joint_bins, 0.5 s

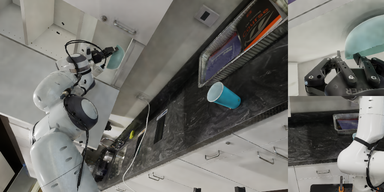R joints -10 39 51 -60 -66 129 63, 843 242 590, 80 -5 -60, 22 95 22, 40. Camera 73 -539 541, 57 80 -21, 24 -40 -88

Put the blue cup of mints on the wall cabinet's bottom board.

86 79 148 73 165 128 106 117
